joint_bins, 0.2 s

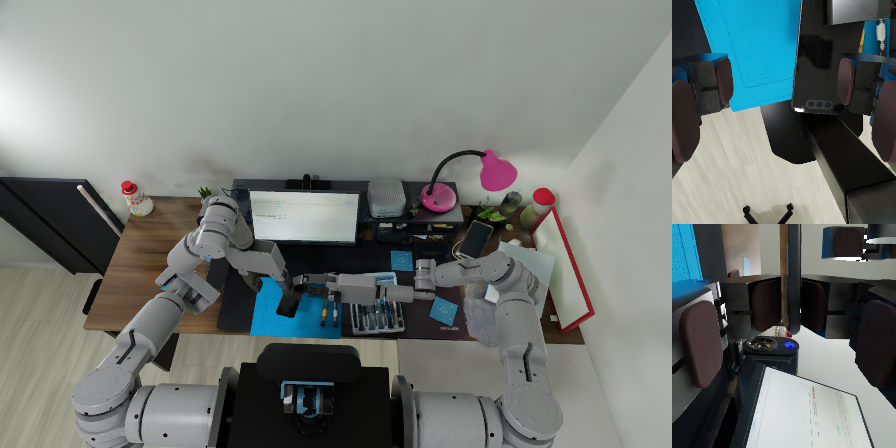R joints -18 77 122 62 -115 -66 -73, 453 112 146, 8 100 -4, 2 4 100, 16. L joints -149 -93 135 -113 -68 134 -81, 408 169 203, 0 -13 -99, -23 -97 12, 97. Camera -104 -39 1334, 57 1 -82, 3 -100 1

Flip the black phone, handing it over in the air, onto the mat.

128 128 128 128 128 128 128 40 128 126 130 129 129 127 128 239
